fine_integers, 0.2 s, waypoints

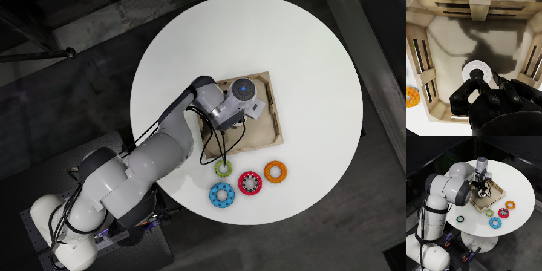R 667 165 23, 0 0 -100, 16 99 0, 38. Camera 475 32 1387, 3 6 -100, 91 -40 0
66730,16469,2301,-2566,-31296,57,3754

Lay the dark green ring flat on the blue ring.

66817,16316,2228,-2565,-31303,72,3766
